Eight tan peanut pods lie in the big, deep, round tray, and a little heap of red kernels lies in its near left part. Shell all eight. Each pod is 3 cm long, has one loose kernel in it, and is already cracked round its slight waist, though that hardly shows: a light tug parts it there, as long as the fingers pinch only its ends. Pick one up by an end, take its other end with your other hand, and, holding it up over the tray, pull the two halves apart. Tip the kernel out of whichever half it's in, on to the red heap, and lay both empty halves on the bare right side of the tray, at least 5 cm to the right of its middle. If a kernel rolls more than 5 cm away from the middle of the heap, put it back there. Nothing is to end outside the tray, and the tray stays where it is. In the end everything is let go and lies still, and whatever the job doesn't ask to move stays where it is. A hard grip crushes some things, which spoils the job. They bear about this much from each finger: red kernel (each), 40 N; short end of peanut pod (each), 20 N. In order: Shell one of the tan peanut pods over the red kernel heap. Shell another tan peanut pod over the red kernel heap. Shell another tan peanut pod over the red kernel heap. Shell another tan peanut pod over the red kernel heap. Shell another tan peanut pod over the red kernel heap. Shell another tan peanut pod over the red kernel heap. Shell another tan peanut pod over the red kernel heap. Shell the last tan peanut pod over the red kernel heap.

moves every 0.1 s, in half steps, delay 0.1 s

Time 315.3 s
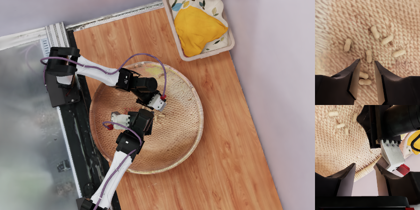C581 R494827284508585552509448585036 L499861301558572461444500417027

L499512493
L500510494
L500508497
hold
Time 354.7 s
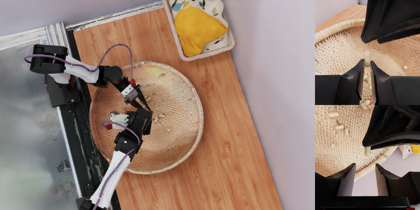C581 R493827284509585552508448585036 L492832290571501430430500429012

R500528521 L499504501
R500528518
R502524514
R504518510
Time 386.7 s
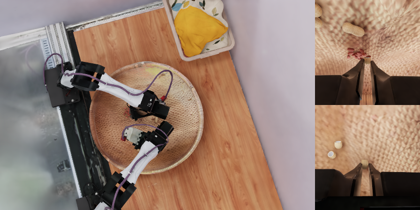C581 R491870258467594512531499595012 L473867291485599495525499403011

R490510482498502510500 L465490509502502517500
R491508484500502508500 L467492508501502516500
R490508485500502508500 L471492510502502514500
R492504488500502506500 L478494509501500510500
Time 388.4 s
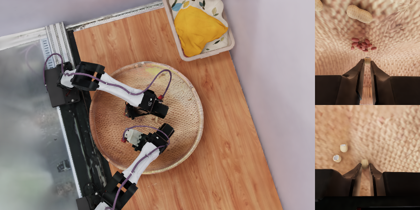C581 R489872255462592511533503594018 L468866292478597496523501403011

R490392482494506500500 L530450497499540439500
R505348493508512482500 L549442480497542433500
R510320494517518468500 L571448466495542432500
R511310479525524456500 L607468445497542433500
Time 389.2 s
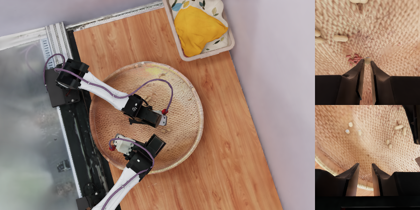C581 R489831249487594532541476588023 L482860284521598494484497401011

R641436466527534455500 L643494411496528447500
R641474460518534466500 L624500422495518459500
R623498460511528474500 L613504429492510464500
R579500481507514481500 L587514447493506471500
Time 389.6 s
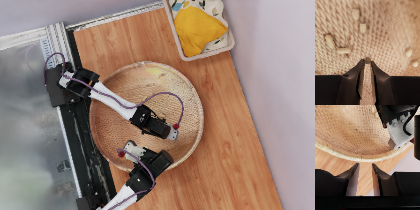C581 R505823242508590542550459576023 L498864274535593489471500404011

R551494497505506485500 L559522464496504477500
R532488509504500486500 L533522476498502483500
R525490510503500489500 L524522482498502486500
R524492508502500490500 L518516484498500489500
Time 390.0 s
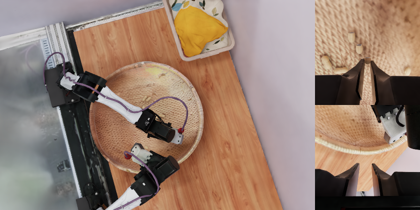C581 R510824240513589543552457574023 L504869271539591488469500405011

R524492508502502490500 L518510484498502489500
R521492508502502490500 L519500483498502489500
R518494505502502493500 L519498483498502489500
R511498503 L519498483498500489500
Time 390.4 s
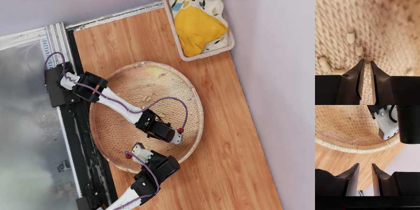C581 R512823240516588544550454574023 L504871271538592488469500405012

R506500500 L519498483498500489500
L519498483498500489500
L518498484498500489500
L513498491498500491500
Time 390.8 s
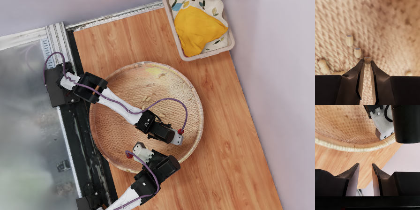C581 R513823241517588545550453573023 L505871270541591488469501405012

L509498495
L507498496
L507498496
L507498496
L507498496
L507498496
L507498496
L507498496
L507498496
L507498496
L500492500500500500516
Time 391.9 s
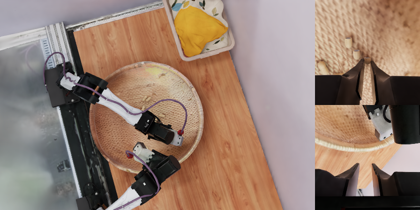C581 R513823241517588544550453573023 L505871269542590488469502405011

L493486504501502504516
L493464498500514503512
L495440491499526501500
L490424495494546500500
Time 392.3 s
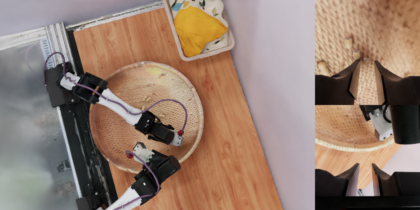C581 R513823241517588544550453573023 L505871269542590488467502406027

L489412497492560497500
L478408511489572497500
L475400523488578495500
L466408541488582495500
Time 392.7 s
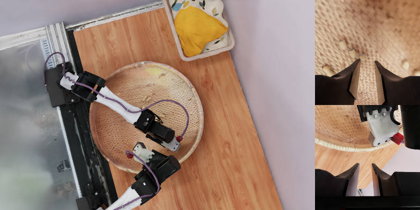C581 R513823241517588544550454573023 L504866268537590476443501418027

L455422548489584497500
L439444555490588498500
L433454557490588501500
L427462562489588499500
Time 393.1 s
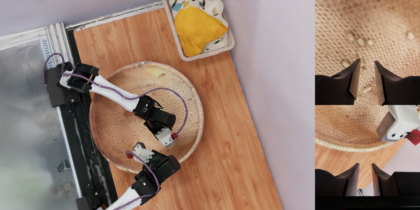C581 R513823241517588544550454573023 L502858276528588461418501443027

L425466566489588499500
L421474568486588499500
L421480568486588499500
L424490562484582501500
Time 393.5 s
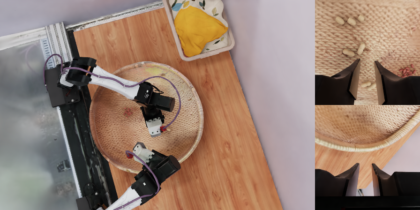C581 R513823241517588544550454573023 L496859287512587452402501478027

L427496557484576503500
L441498539486562505500
L453504526484552506500
L457512512487536512500
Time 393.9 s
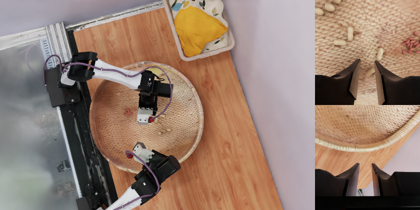C581 R513823241517588544550454573023 L492860297498586449401504511027

L459514505486524515500
L463500501488512513500
L468488497488506513500
L466484495489502515500
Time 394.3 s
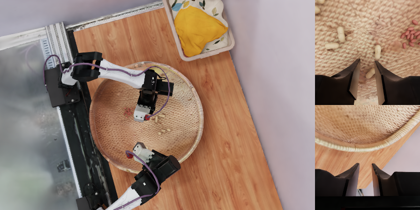C581 R513823241517588544550454573023 L491865299492586449403505523027

L465484497491500516500
L465486497491498516500
L465486497491498516500
L468486497491498516500
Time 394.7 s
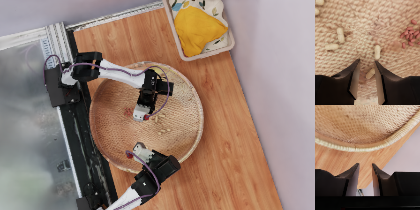C581 R513823241517588544550454573023 L491865299491585448403505524027

L472488498494498514500
L479490497495498510500
L487492498
L496494498
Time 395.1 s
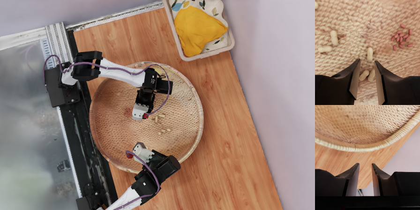C581 R513823241517588544550454573023 L487864299486582445403499523027

L500494500
L504496502
L504496502
L504496502
L504496502
L504496502
L504496502
L504496502
L504496502
L504496502
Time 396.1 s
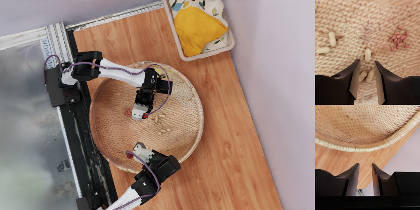C581 R513823241517588544550454573023 L486863298485582444403498523027

L504498502
hold
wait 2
L505514503502502496500
L510524505
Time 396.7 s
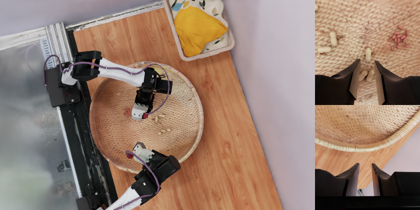C581 R513823241517588544550454573023 L487863298486582444403499523027

L505534506
L498542507
L493546507
L491544505502504506500
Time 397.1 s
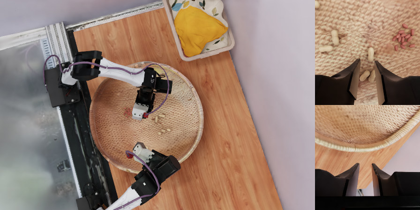C581 R513823241517588544550454573023 L488865299488582444403502523027

L494540505504504504500
L494538505504504504500
L493538504502504506500
L490538504504504507500
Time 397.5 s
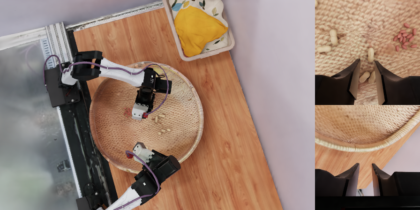C581 R513823241517588544550454573023 L488866299489582444403503523027

L488536505504504507500
L488536505504504507500
L488536505504504507500
L488534505504504507500
L490530504504502507500
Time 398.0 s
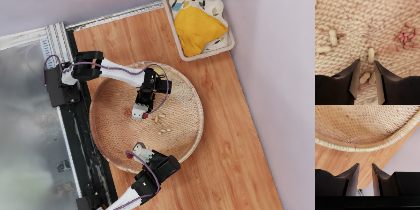C581 R513823241517588544550454573023 L488868299488582444403502523027

L493518504
L499506501
hold
hold
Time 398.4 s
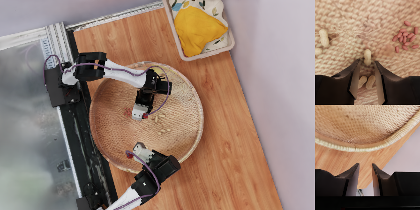C581 R513823241517588544550454573023 L486871300486583445403499524027

R501498501500500500513 L501498499499500499483
R501498501500500500513 L500500500499500499483
R500498500500500500509 L497500500500500500487
L497500500
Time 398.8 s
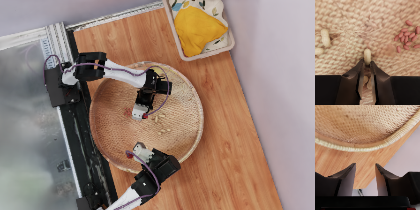C581 R513823241517588544550453573036 L487871300486583445403500524012

L497498500
hold
R497500508497500500500 L498478491496496504500
R493498517497500497500 L497458484491494505500
R487494530496498496500 L505426479479482500500
R482496543493498493500 L516394473466470495500
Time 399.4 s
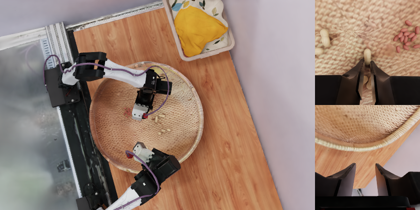C581 R513822241517588545549453573036 L486871299486582445403499524011

R472492565494492490500 L533364471453456486500
R466492576494490487500 L540346473445448480500
R464492589494486484500 L542354468440446478500
R463490594495484483500 L544364466438448478500
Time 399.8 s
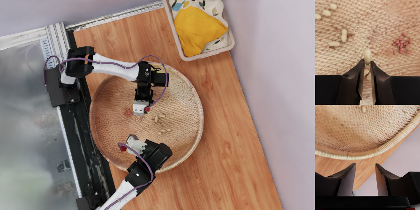C581 R506821251516588544541453579036 L488856299501573432400506505011

R467490602496482480500 L549372462436448476500
R467492604497480479500 L552372465436450474500
R469496603497478476500 L550372466435450469500
R469500600497476476500 L550368469435452466500
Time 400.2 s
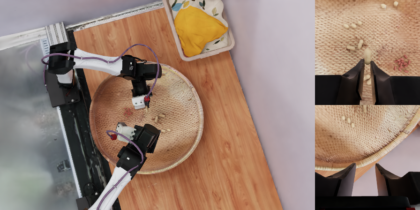C581 R499820267516588544525453585036 L491845296527555421404512476011

R478504587497476476500 L544374474436452464500
R484506576498474477500 L541376477434454462500
R492510558498476477500 L531394478438456464500
R496510549500478479500 L524408482441458467500
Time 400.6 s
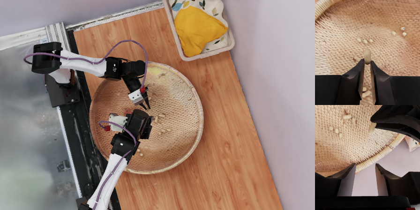C581 R493822279516588544511454588036 L492838293551532420414510450011

R498510540501482480500 L518424484448462471500
R498514534500484482500 L515430484453466472500
R500520524498488486500 L515438487465474475500
R499528517495490488500 L513452488471482480500
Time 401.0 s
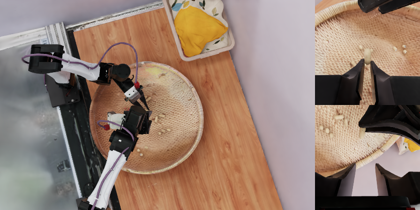C581 R493822284517587547500452588036 L491838291566515426425501434011

R498530510493492493500 L516456494481488482500
R498528507493496493500 L516458494487492485500
R497522505495496494500 L514456495491496484500
R498520504495498494500 L513456494492498485500
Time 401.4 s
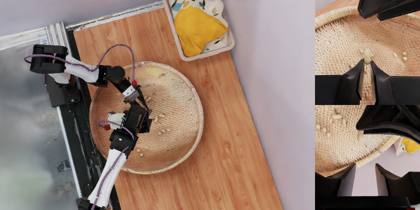C581 R493823285517587547496453588036 L491838291570509429429498429011

R498522504495498494500 L510460494492498485500
R497522503496498496500 L510462494494498487500
R497520503 L510464494494498487500
R500512503 L507472496496500490500
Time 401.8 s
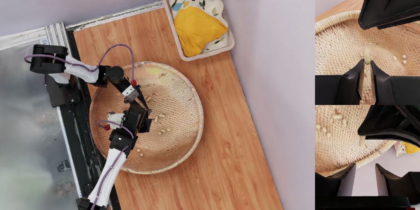C581 R493825285518587546495454589036 L491835290571505429429498429011

R501502504 L507480499498500491500
L506488500
L504492499
L504496499
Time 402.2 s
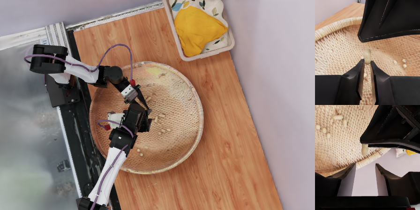C581 R493826285519587545494455589036 L492833290571501429429500429011

hold
hold
hold
hold
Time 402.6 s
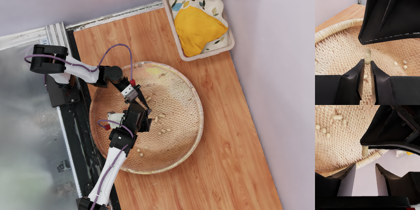C581 R493826285519587546494455589036 L492832290571501429429500429011

L500504500
L500504500
L500504500
L499504501
hold
R501506504 L499504501
R504512510501502499500
R503520513
R503526516
R503526516500500500500
R503524513
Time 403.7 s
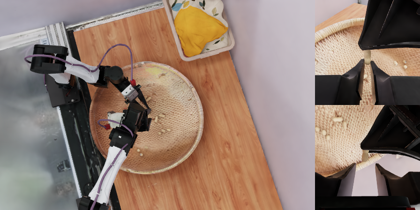C581 R492828286519587545494455589036 L492832290571501429429500429011

R505516512
R504514510
R505508509
R504506507
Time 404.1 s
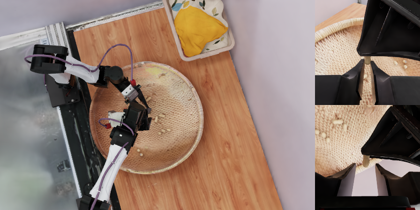C581 R493830287519587545494455589036 L492832290571501429429500429011

R502506506
R502504506
R502504506
R503504503
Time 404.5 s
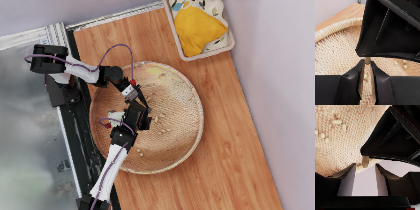C581 R493831288519587546494455589036 L492832290571501429429500429011

hold
hold
hold
hold
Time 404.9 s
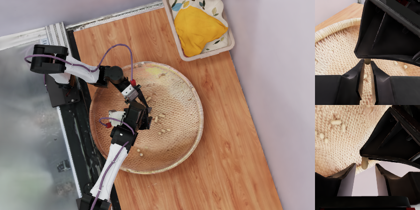C581 R493831288519587546494455589036 L492832290571501429429500429011

R500500500499502501473
R500500500499502501473
R500500500499502501481
hold
